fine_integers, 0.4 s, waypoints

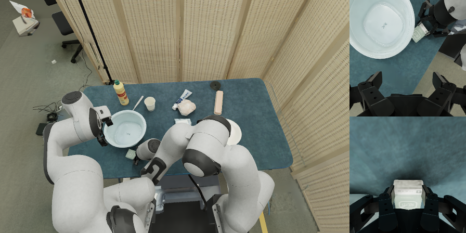R 275 283 28, 16 44 -89, -95 32 -1, 43. L 281 407 286, 0 0 -100, -86 -51 0, 85. Camera -106 40 1141, 51 1 -86, 2 -100 0
27508,28263,2850,-15918,22046,3780,4347,28073,40669,28571,-27319,15493,17,8498

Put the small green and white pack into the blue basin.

25533,27023,5050,-15899,22377,3696,344,28059,40636,28607,-27335,15468,40,8499
